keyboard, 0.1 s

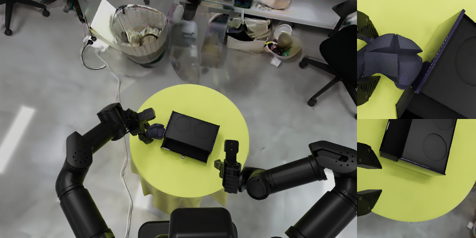R 194 1138 285, 2 91 42, 100 1 -6, 38. L -153 1260 464, 31 95 6, 21 -1 -98, 62. Camera 1279, 0 92 40, 100 1 0

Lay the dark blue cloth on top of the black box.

L> a2 r8 x1
